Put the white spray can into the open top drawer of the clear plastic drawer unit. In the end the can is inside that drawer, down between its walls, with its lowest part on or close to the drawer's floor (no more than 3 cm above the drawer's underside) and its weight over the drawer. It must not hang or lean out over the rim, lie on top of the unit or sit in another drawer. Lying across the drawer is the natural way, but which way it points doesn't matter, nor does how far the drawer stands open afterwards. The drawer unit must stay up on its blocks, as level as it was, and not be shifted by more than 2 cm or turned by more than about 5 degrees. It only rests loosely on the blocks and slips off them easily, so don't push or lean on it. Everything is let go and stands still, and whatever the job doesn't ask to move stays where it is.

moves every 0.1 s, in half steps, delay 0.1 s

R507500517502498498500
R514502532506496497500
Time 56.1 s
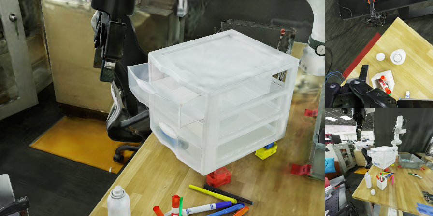C532 R474587409479594474471519594084e384507368

R535504577511490494500
R551504617517486491500
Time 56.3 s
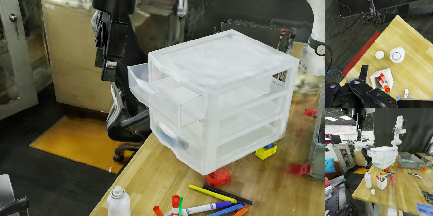C532 R475588411481595475470519594084e384507369

R565506649522482490500
R572508665524480489500
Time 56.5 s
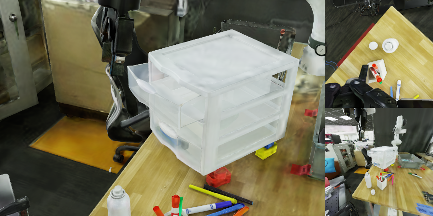C532 R479588422486597479466515593084e388507371

R577508671524480489500
R580508672524478489500
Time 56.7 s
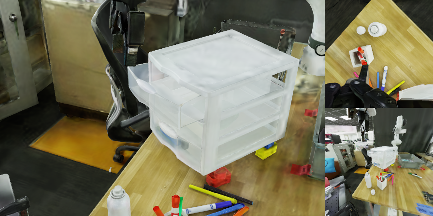C532 R483588431490598483463512592084e391507373

R579506668524478489500
R576506665525478491500
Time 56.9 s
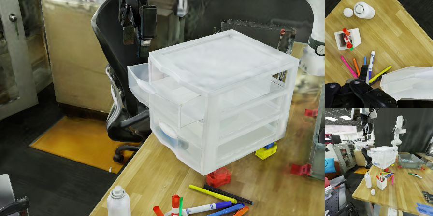C532 R490589446496599490458507590084e398508378

R562504631519482494500
R548502601516486497500
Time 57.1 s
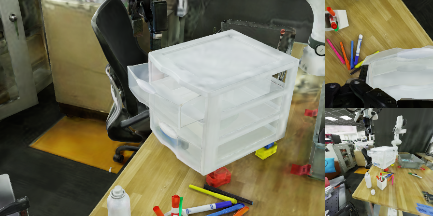C532 R494590454499600494454504589084e402509381

R530500561510490498500
R517496535506494501500
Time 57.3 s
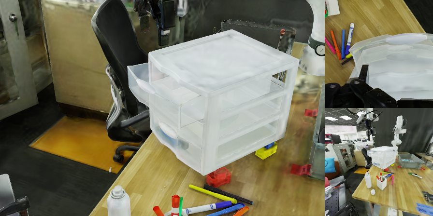C532 R498591462500600498452502587084e407510384

R508494519504496501500
R502494512
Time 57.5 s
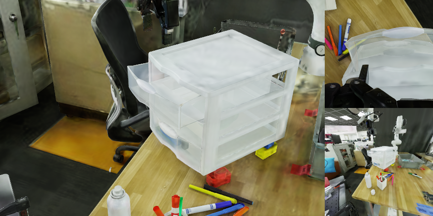C532 R498591463501600498451502587084e408511385

R500496508
R499498506
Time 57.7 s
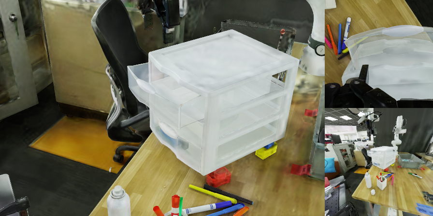C532 R499590464501600499451502587084e408511385

R499498506
R499500504
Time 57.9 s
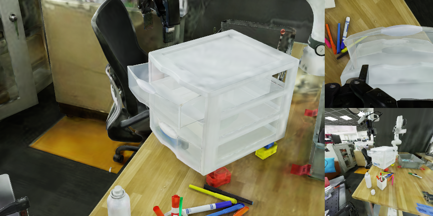C532 R499590464500600499450501587084e408511385

hold
hold
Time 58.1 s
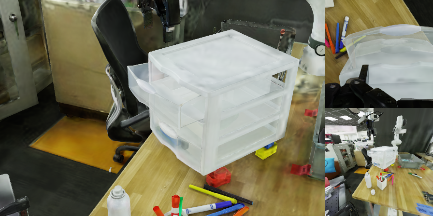C532 R499590465500600500450500587084e408511385

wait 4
R500514500
R501530504500498500500
R500574510500494500500
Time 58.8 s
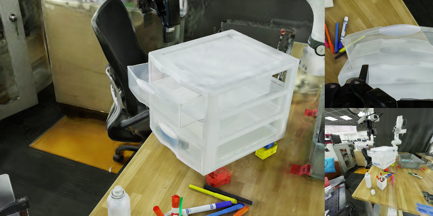C532 R499590465500600500450500587084e408511385

R501612516500492500500
R501632516500492498500
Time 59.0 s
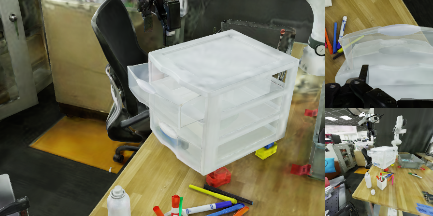C532 R499596467499600500448500586084e410512387

R501636514500492498500
R500618508500492498500
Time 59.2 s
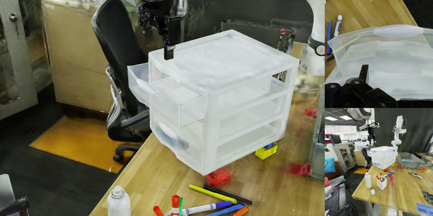C532 R499604468498600500447499585084e412513388

R501600504499492496500
R502584498499494494500
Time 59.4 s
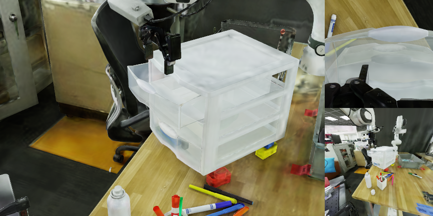C532 R499616470497600500446498584084e416515390

R501578494499496494500
R493564487497498494500
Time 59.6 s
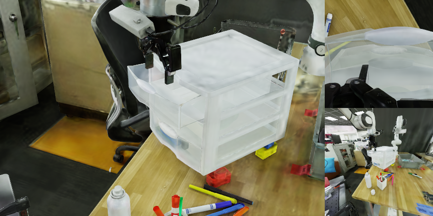C532 R499622470497600501445498583084e417516391

R486552482497498494500
R477530476497498494500
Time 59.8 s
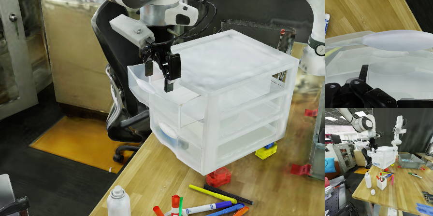C532 R498627470497600501445498583084e418516392

R470514471499498494500
R461502465499498492500
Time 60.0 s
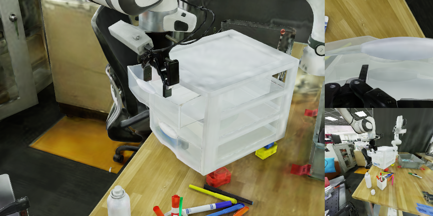C532 R497629469497600500445498583084e418516392

R453494458499498492500
R435488447499500494500
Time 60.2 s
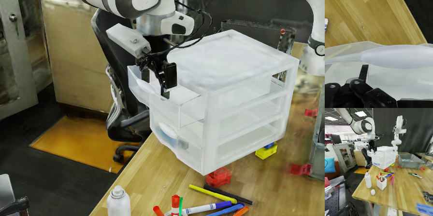C532 R495630468497600500444498583084e417515391

R421486438499500494500
R410486432499500494500
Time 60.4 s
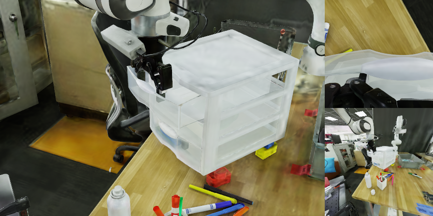C532 R493630466497600500444499583084e415514390

R401488429
R399490430
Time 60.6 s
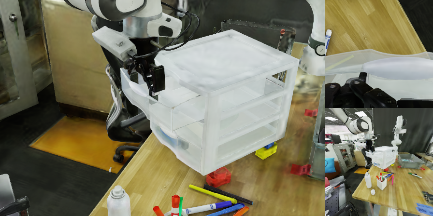C532 R488629462498600499444500583084e411512387

R401490429
R417490440
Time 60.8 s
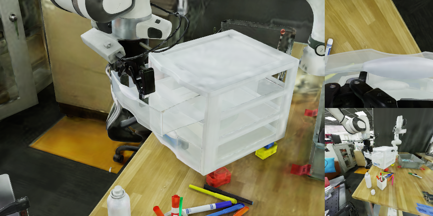C532 R482629459498600499444500583084e406510384

R433492450
R452492464
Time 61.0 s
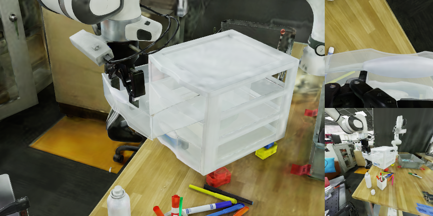C532 R476628455498600499444500583084e400509381

R468496473
R478496482
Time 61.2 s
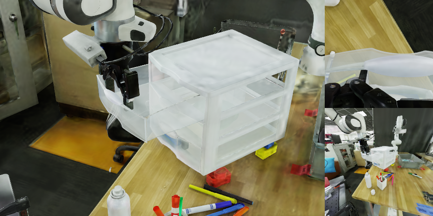C532 R475628453498600499444500583084e398508380

R483498487
R484498489
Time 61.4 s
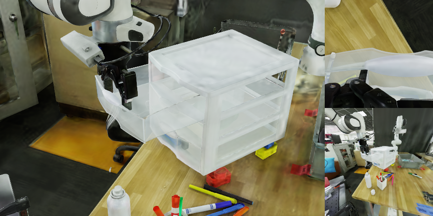C532 R474628453498600499444500583084e398508379

R484498489
R486498488
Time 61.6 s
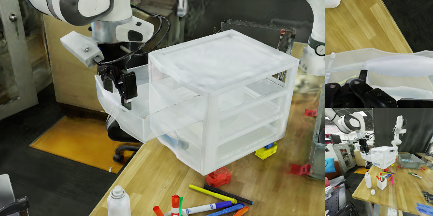C532 R474628452499600499444500583084e397508379

R488498492
R495496495
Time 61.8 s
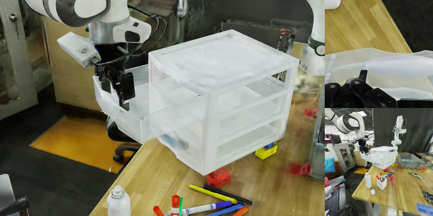C532 R473628452499600499444500583084e396508378

hold
R504498499
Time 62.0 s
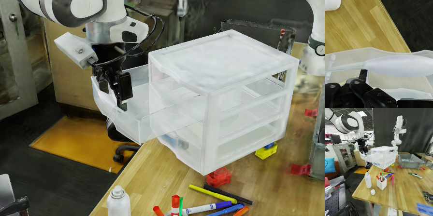C532 R472628451500600499444500583084e394507378

R506500501
R506502501
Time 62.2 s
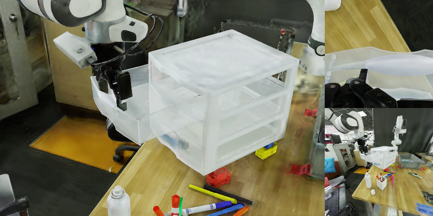C532 R472627451500600500444500583084e394507377

R504502501
R503502504
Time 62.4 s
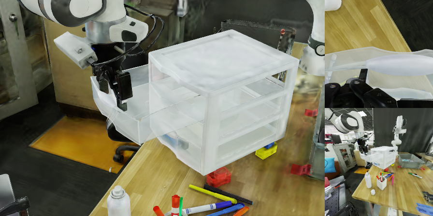C532 R472627451500600500444500583084e394507377

R503502504
R503502504
R503502504
R503502504
R503502504
R503502504
R503502504
R503500504
R503500504
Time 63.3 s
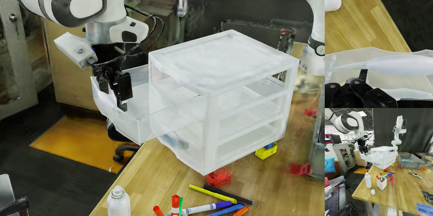C532 R472628451500600499444500583084e394507378

hold
hold
